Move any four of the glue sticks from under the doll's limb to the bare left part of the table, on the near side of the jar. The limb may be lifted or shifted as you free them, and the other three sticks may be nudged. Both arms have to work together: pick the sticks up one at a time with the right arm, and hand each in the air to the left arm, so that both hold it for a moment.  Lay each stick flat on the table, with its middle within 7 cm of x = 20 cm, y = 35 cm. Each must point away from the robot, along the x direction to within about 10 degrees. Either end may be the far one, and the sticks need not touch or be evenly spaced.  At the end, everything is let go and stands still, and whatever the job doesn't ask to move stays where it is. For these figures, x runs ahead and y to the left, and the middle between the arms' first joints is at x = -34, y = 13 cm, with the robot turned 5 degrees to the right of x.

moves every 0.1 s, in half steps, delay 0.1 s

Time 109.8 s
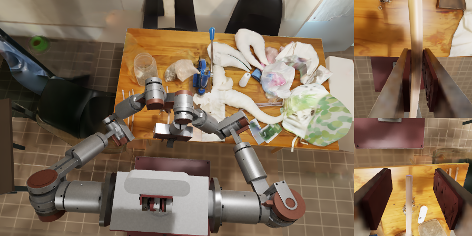C571 R482759311478597499403478505039e546749321 L484767350516599500599484500009e419751331

L498504504e498504498
L489520519498500496491e490520493
L476540536498500492491e479540483
L461560548498500492491e470556474
L445580557498498492491e464566466
L426598561498496494491e457574457
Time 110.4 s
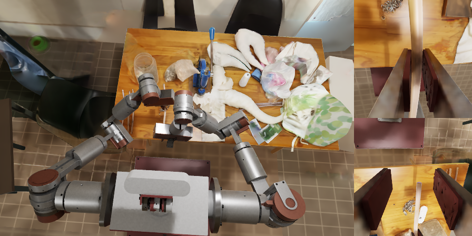C571 R482759311478597499403478505039e546749321 L478777359521598499598479499009e414760327

L407612556500496498491e455576449
L393620547e454576443
L384620533500496504491e456568441
L383612519500496508491e460558442
L394596508501498510491e467546450
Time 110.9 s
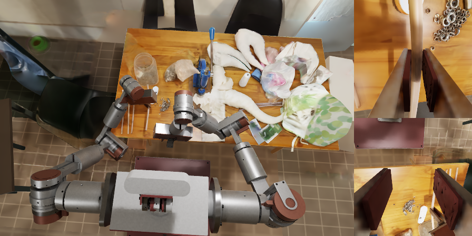C571 R482759311478597499403478505039e546749321 L451807372521598500598479501009e403778314

L416574501500500508491e474534462
L450544497498500506491e484520475
L482516497e496506492
L496504500
hold
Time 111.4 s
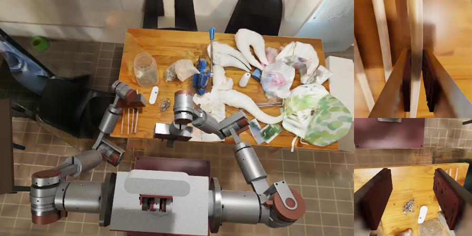C571 R482759311478597499403478505039e546749321 L435820372516599500599484501009e397785306

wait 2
L500508500
L500514500
L500516498
L500518498502500498491e464504502
L500510500e458502507
L496502500
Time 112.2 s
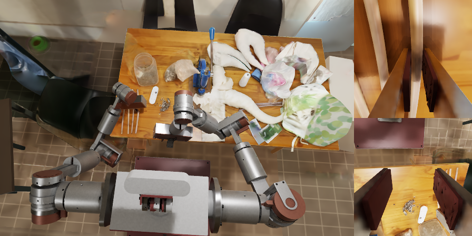C571 R482759311478597499403478505039e546749321 L435824372516599500599484501009e394786306

L498500500500500500514
L500500500500500500508
hold
hold
hold
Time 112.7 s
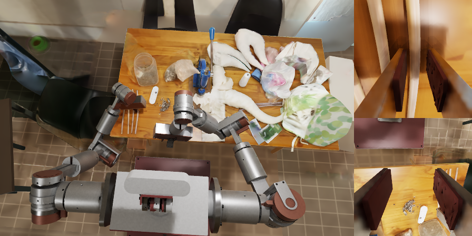C571 R482759311478597499403478505039e546749321 L435824372516599500599484501018e392785306

hold
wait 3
L500480500e481490517
L500460500e480484527
L483440491500500502514
L471424480500500500514
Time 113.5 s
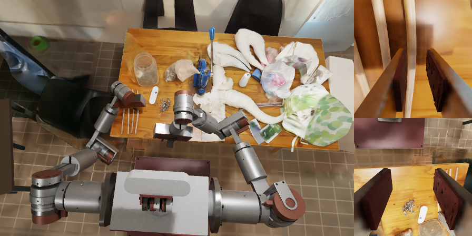C571 R482759311478597499403478505039e546749321 L435818372516599501599484501022e389784309

L467420478500500500518
L464420476500500500514
L481456487e485488515
L496490498e487494509
hold
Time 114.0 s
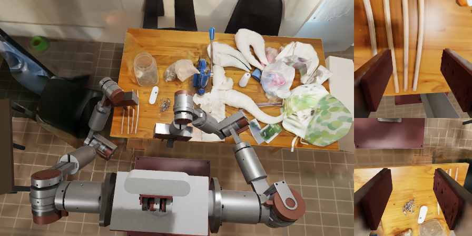C571 R482759311478597499403478505039e546749321 L428801367516599501599484501045e388781313

hold
hold
hold
hold
hold
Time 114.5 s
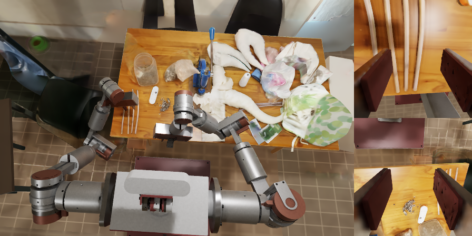C571 R482759311478597499403478505039e546749321 L428802367516599501599484501045e387781313

hold
hold
hold
hold
hold
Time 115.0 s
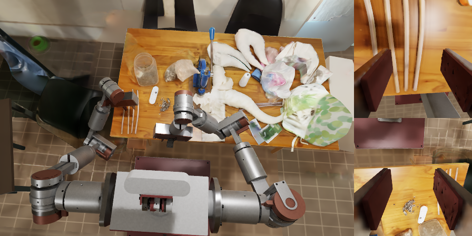C571 R482759311478597499403478505039e546749321 L428802367516599501599484501045e387781313

hold
hold
hold
hold
hold
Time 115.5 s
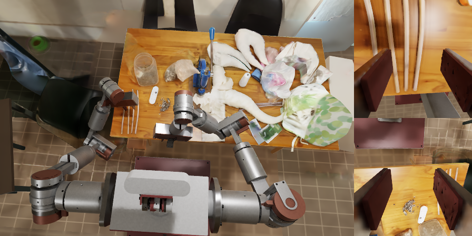C571 R482759311478597499403478505039e546749321 L428802367516599501599484501045e387781313

done
